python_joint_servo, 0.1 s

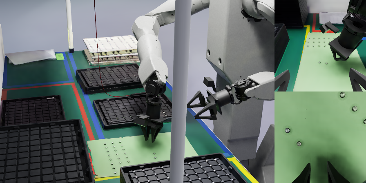R joints -65 -9 101 83 -122 -44 -54, 481 194 49, 14 13 -98, 68 -73 0, 26. L joints -50 4 9 -140 8 19 5, 334 270 190, 95 -2 -32, -2 -100 0, 89. Camera 916 1650 891, -23 -89 -39, -97 25 0
right.servo_j([-1.140, -0.161, 1.757, 1.455, -2.123, -0.772, -0.939])
right.gripper.move(0.026)
left.servo_j([-0.872, 0.066, 0.159, -2.435, 0.134, 0.331, 0.080])
left.gripper.move(0.089)

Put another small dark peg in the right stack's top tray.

right.servo_j([-1.128, -0.117, 1.760, 1.420, -2.119, -0.765, -0.942])
right.gripper.move(0.027)
left.servo_j([-0.872, 0.066, 0.164, -2.437, 0.135, 0.331, 0.080])
